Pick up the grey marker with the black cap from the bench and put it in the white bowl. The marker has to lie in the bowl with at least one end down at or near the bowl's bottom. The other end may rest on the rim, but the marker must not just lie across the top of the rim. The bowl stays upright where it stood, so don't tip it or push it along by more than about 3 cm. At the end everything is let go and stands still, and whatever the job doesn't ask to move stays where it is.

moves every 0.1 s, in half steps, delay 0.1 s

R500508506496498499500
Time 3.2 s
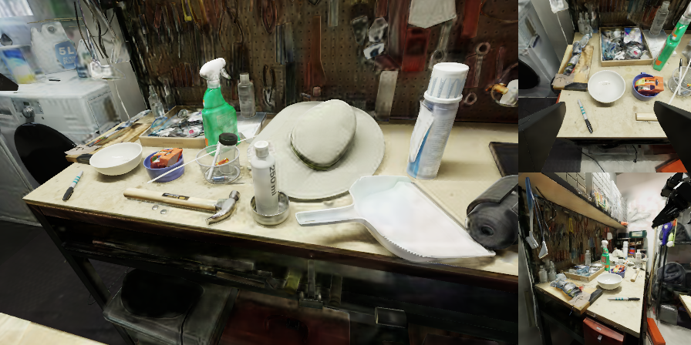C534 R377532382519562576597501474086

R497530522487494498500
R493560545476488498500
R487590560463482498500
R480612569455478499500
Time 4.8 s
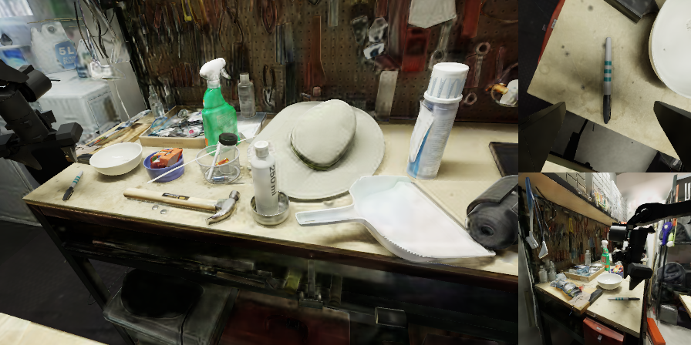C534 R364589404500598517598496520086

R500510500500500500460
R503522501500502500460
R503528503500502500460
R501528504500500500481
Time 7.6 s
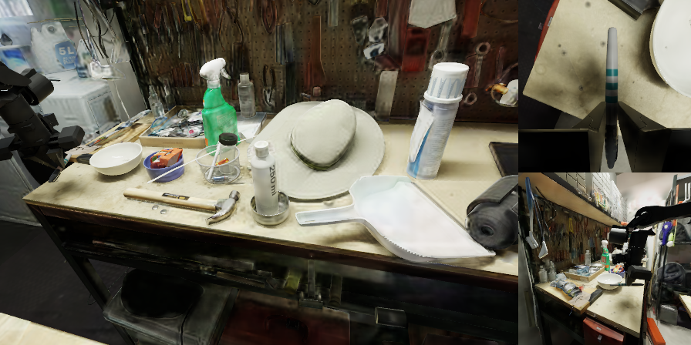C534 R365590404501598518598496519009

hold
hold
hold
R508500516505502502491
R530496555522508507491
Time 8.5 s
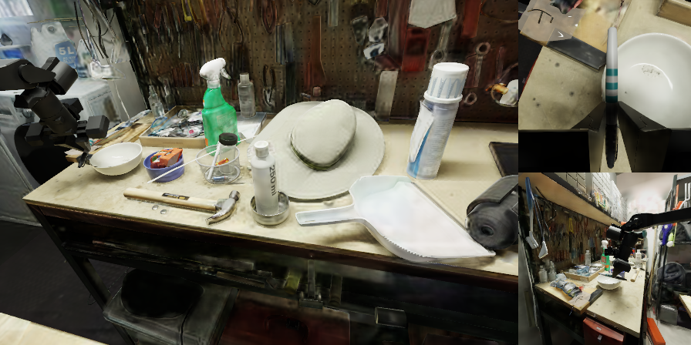C534 R375588420497592539599499510009

R566476559531508504491
R526490525513504502491
R504498505
hold
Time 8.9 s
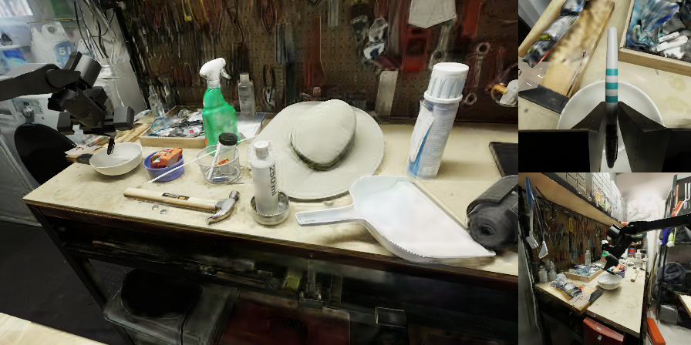C534 R389584434497581559600501504009

hold
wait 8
R502510506
R505518509
R505526509
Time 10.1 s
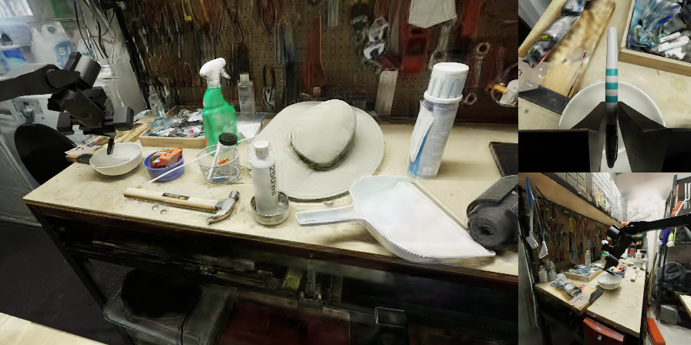C534 R389585434497581559600501504009

R505528507
R501522504
R499520504
R501524504
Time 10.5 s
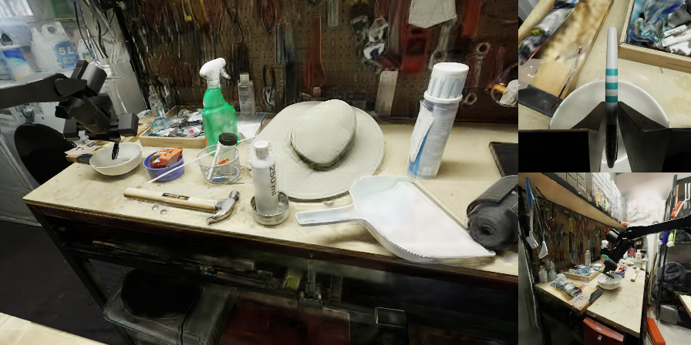C534 R390590435497581559600501503009

R501520502
R501522502
R501524502
R501520502
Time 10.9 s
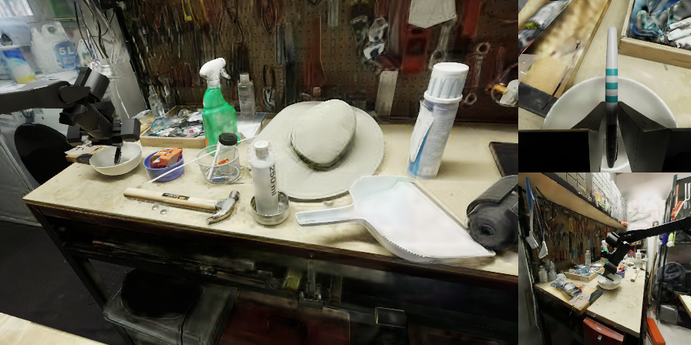C534 R390594436497581559600501504009

R500516500
R500512500
R500508500
R500504500
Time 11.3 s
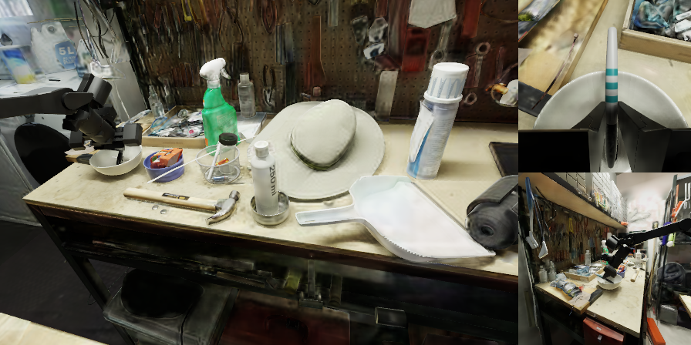C534 R390597436497581559600501504009

R501502502500498500521
R500500500500498500521
R499492498502500499520
R502486493
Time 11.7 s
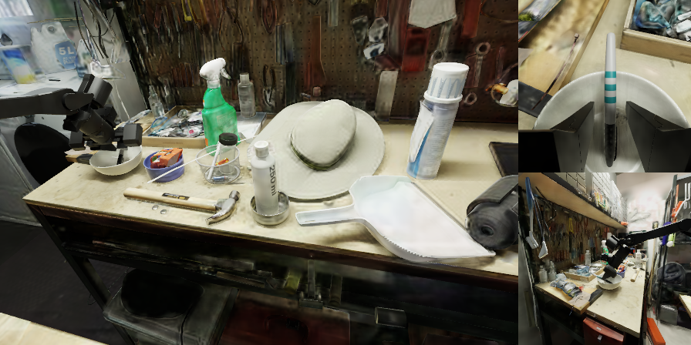C534 R390597436496581559600501504031

R500458483500500500504
R501434474500500500505
R501414461500500500529
R502406457500500500525
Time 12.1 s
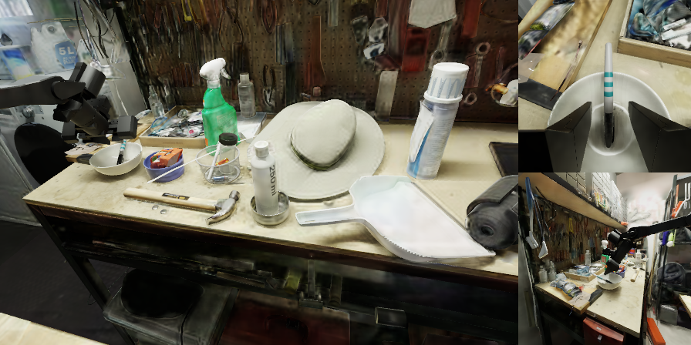C534 R390588432497580559600501503041

R500412460500498500514
R502424465
R502460482
R500486494
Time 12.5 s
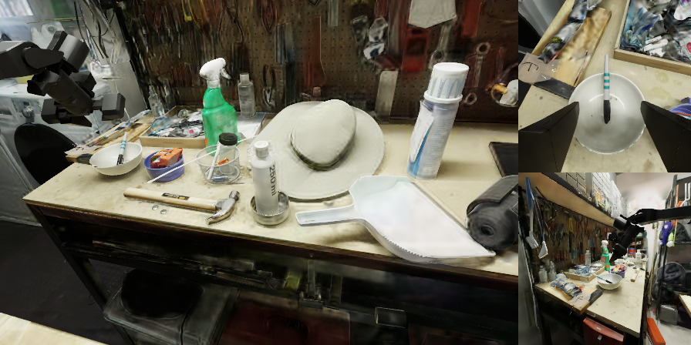C534 R390571425497580560600501504060

hold
hold
hold
hold
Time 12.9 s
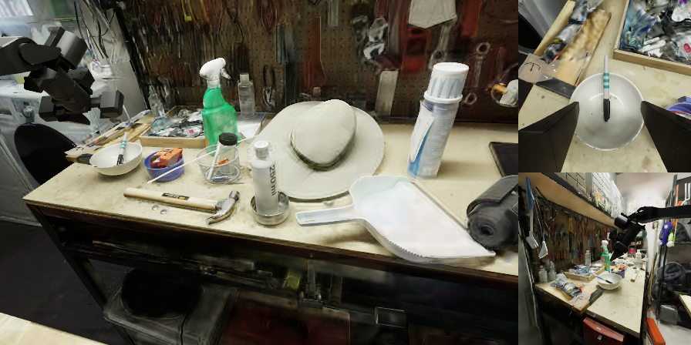C534 R390570424497580560600501504060

hold
hold
hold
hold
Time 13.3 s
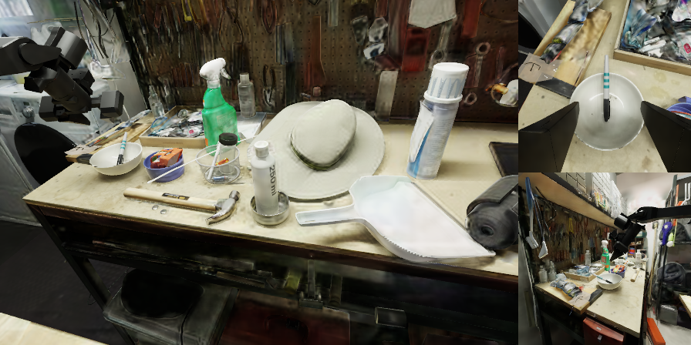C534 R390570425497580560600501504060

hold
hold
hold
hold
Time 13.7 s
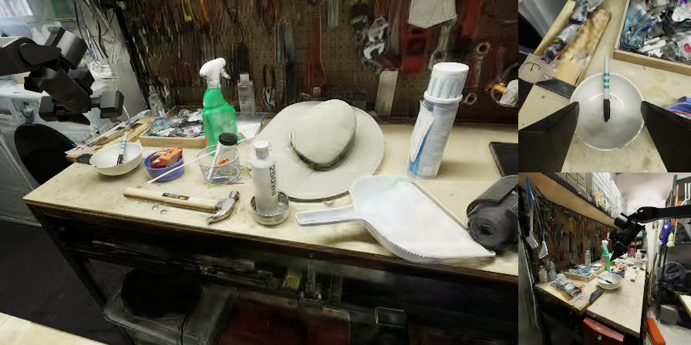C534 R390570425497580560600501504060

hold
hold
hold
hold
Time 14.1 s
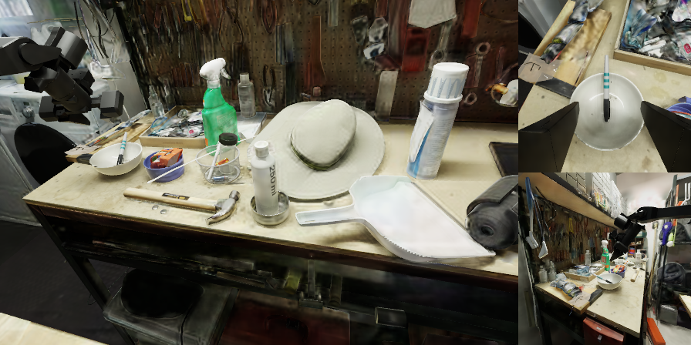C534 R390570425497580560600501504060

done
